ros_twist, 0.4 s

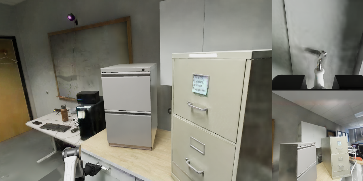R 439 254 -87, 97 -4 -24, 24 2 97, 10. Camera -272 -566 779, 82 53 -23, 53 -84 -5

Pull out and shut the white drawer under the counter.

twist: {linear: {x: -0.018, y: -0.001, z: 0.004}, angular: {x: -0.01, y: 0.01, z: 0.02}}
gripper: {position: 0.050}
